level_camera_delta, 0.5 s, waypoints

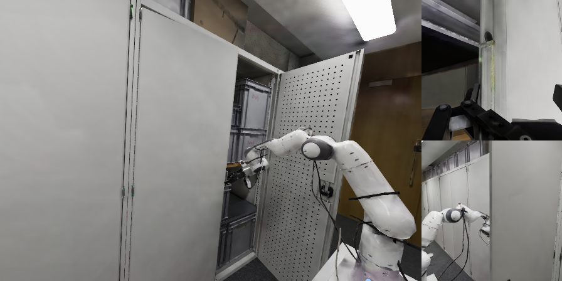R 136 399 1123, -85 52 6, -7 -1 -100, 88. Camera 832, 1 9 100, 100 -9 0

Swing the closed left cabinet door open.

R576445309501487496500
